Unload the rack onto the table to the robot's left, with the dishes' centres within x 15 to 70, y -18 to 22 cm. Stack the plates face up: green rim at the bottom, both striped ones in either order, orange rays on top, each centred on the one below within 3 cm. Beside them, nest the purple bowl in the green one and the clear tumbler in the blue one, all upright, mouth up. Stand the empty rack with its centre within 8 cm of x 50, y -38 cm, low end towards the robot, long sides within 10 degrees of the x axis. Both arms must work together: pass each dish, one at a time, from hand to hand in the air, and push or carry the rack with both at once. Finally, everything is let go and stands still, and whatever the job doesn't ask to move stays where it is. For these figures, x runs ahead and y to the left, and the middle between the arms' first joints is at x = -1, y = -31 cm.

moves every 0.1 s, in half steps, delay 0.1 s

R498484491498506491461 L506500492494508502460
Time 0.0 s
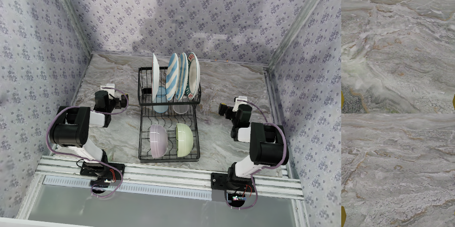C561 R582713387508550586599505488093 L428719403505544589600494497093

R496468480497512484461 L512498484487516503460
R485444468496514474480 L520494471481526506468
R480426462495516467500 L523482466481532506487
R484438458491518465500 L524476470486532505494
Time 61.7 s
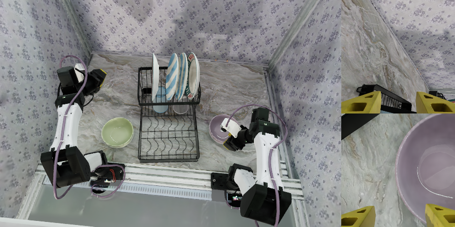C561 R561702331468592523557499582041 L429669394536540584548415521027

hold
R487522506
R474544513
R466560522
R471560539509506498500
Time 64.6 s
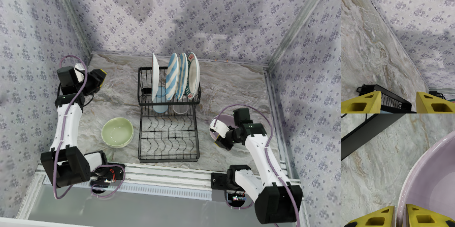C561 R549703333468592522555500584007 L429669394536540584548415521027

R431376441498490510494
R428388431488488513494
R420400437481484514494
R411408445475482514494
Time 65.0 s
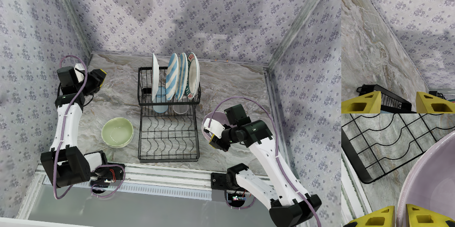C561 R537685321461591514544505590007 L429669394536540584548415521027

R404426465475480511494
R402444480475480508494
R404452489480482510494
R403456493485480510494
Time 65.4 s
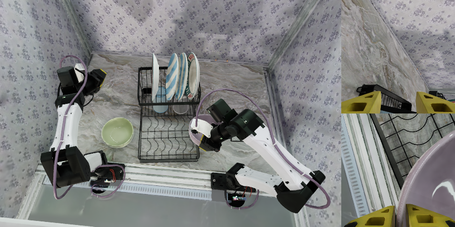C561 R525679316462592496534518593007 L429669394536540584548415521027

R397456495491480514494
R394462498491478514494
R418468501494484514494
R415470506498486515494
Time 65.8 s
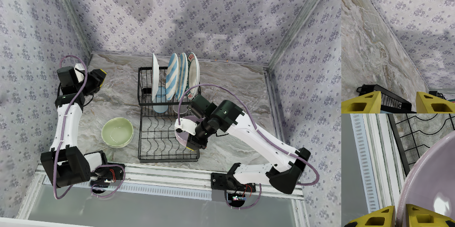C561 R511678315465592483523526594007 L429669394536540584548415521027

R406472509501484516494
R388474509502480517494
R406476512502484517494
R407480513503484519494
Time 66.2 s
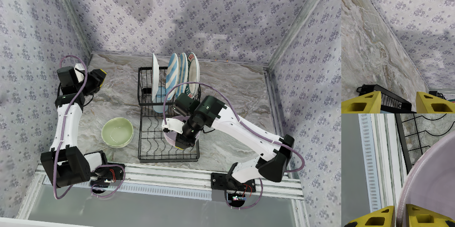C561 R500678315468592478516528595007 L429669394536540584548415521027

R404480513504484520494
R387484512506480519494
R405484510506484519494
R404488513507484520494
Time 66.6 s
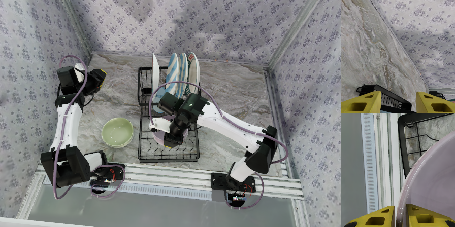C561 R489680316470592476510528596007 L429669394536540584548415521027

R403488514509482522494
R389492516511480522494
R404490516511482522494
R404492516514482522494
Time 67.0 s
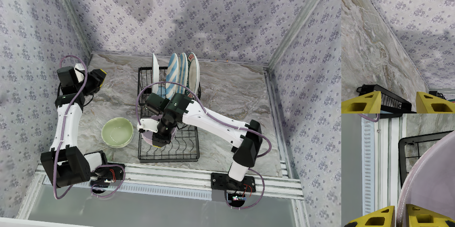C561 R478683317470592475503527596007 L429669394536540584548415521027

R404492518517482522494
R388496522518480524494
R407496519517482522494
R407500524520484522494
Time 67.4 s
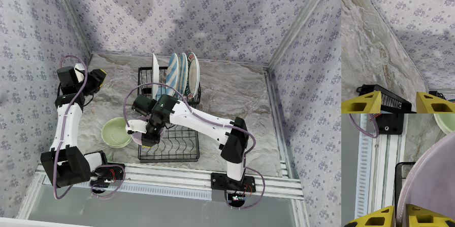C561 R469685317469592476497524597007 L429669394536540584548415521027

R405498526523484523494
R388500530525482526494
R402496525521484524494
R404498527524484524494
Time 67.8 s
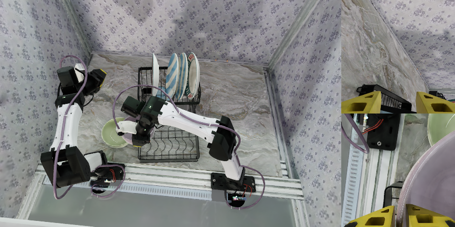C561 R458690320467592480490518598007 L429669394536540584548415521027

R408496529526486523494
R403492530528486526494
R406492527525486526494
R424488522521488524494
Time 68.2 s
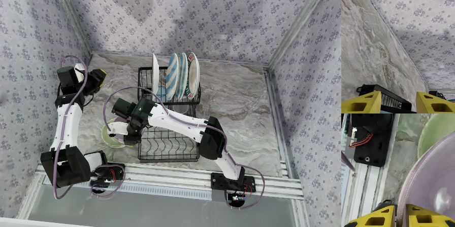C561 R449694321466593484486511598007 L429669394536540584548415521027

R431482521521490524494
R436480522521490524494
R434478522521490524494
R434478522518490524494
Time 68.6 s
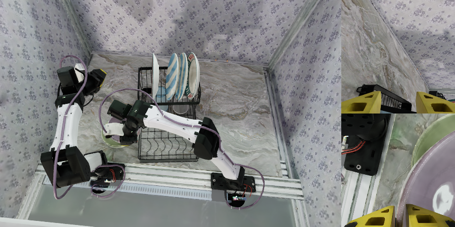C561 R446696323465593487483507598007 L429669394536540584548415521027

R435478520518492524494
R439478519517492522494
R441476518518492524494
R441474518518492524494
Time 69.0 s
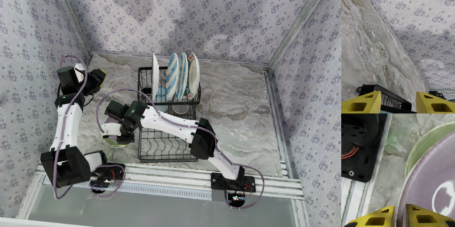C561 R442697324464593489482504598007 L429669394536540584548415521027

R447474515517492522494
R451472514516492521494
R453472513513494521494
R455470513513494521494
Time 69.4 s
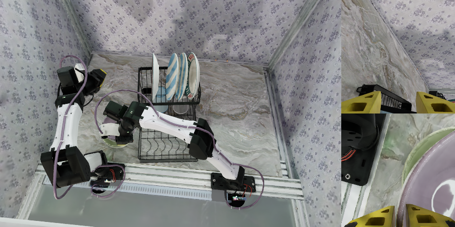C561 R441697324463593490481503598007 L429669394536540584548415521027

R457470512513494521494
R457472512513494521494
R461474510512494519494
R468480509508496515494
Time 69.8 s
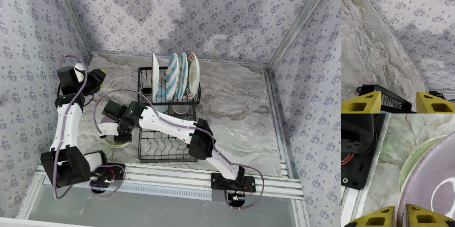C561 R439695324459591493479499598007 L429669394536540584548415521027

R480488507505498509494
R488496505
hold
hold
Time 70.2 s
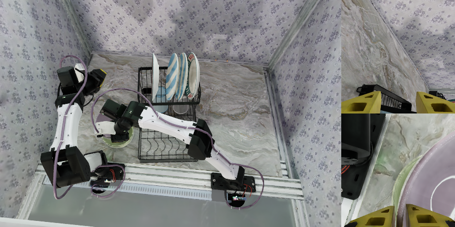C561 R436694325456589494478496598007 L429669394536540584548415521027

hold
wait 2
R501520499
R501544499
R504566499
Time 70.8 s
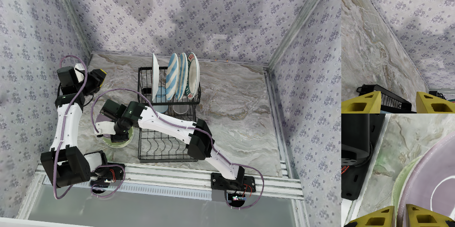C561 R435695325455589494478495597007 L429669394536540584548415521027

R510572496498500494494
R504546499
R496524501502500506494
R499516501
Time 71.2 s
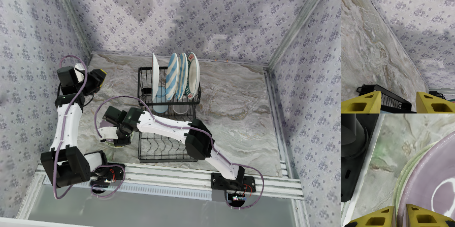C561 R436707325458590493478497598007 L429669394536540584548415521027

R506514500
R508502500
R508498500
R508498500500502500514
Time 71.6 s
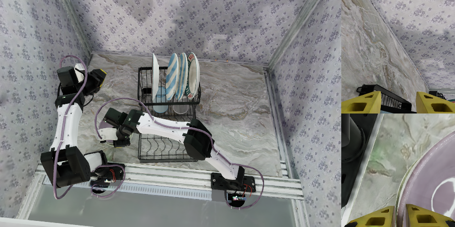C561 R435709325457590494478496597007 L429669394536540584548415521027

R510498499500502500514
R513498499499502499511
R524502494495502494500
R523502493495502491500
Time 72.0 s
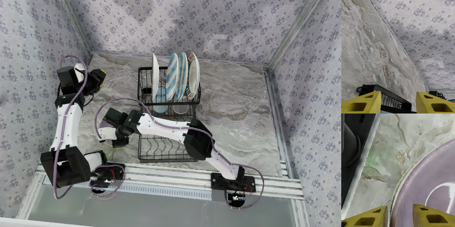C561 R434708326454589496478493597020 L429669394536540584548415521027

R519502494493500493500
R516504494493500493500
R516506494495500491500
R524482494495500494500
